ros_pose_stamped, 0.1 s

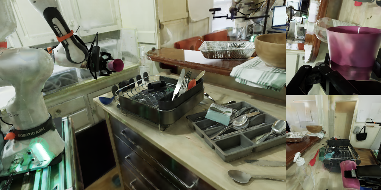R 415 403 191, 91 18 -37, -31 -30 -90, 65. Camera 182 -657 484, 31 85 -43, 92 -39 -10
pose: {position: {x: 0.4145, y: 0.4027, z: 0.1915}, orientation: {x: -0.698, y: 0.446, z: -0.402, w: 0.389}}
gripper: {position: 0.0652}

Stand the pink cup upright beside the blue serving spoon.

pose: {position: {x: 0.3895, y: 0.4022, z: 0.1783}, orientation: {x: -0.737, y: 0.355, z: -0.465, w: 0.338}}
gripper: {position: 0.0248}
